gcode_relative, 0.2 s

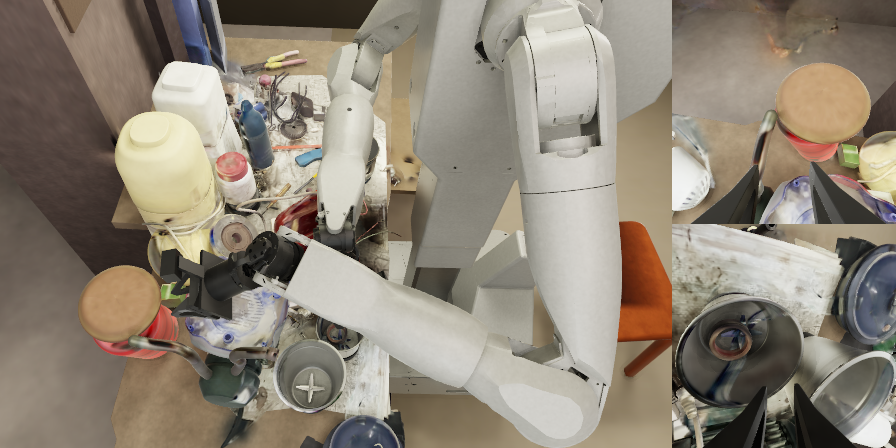R 274 326 148, -5 41 -91, -12 90 42, 19. L 539 384 355, 82 11 -57, 13 -99 0, 36. Camera 270 739 1152, 1 -54 -84, -100 -2 0

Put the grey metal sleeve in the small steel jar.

T1 G91 G1 X1.3 Y-37.5 Z20.6 A-4.8 B2.6 C-4.7 S20.2
T2 G91 G1 X0.0 Y0.0 Z0.0 A0.0 B0.0 C0.0 S36.1
